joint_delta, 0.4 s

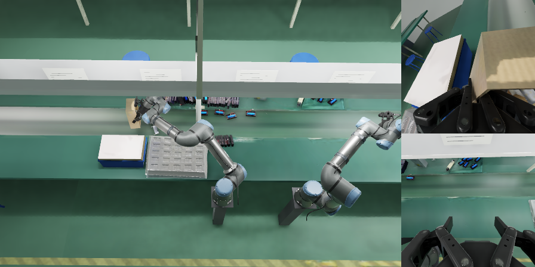R joints -133 -78 -84 -88 109 -40, 307 -655 510, 46 1 -89, 0 -100 -1, 87. L joints -43 -145 -47 -63 138 -37, 541 992 184, -43 62 -66, 89 17 -42, 7. Camera -759 472 2286, 50 0 -87, 1 -100 1

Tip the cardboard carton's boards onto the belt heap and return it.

L489487445662530558499
